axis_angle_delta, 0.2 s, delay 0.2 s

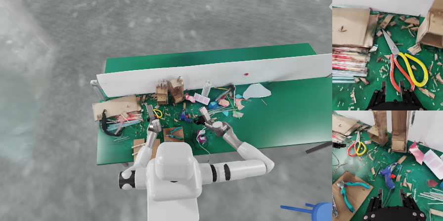R 463 -234 192, 65 41 -64, 53 -85 0, 39. L 567 137 68, 68 17 -71, 25 -97 1, 30. Camera -129 36 1399, 49 -2 -87, -7 -100 -1

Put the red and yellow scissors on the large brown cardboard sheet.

right position: 0.0 0.0 0.0; gripper: 4.0
left position: 0.8 0.1 -1.0; rotation: 0.95 -0.25 -0.21 0.3; gripper: 3.0
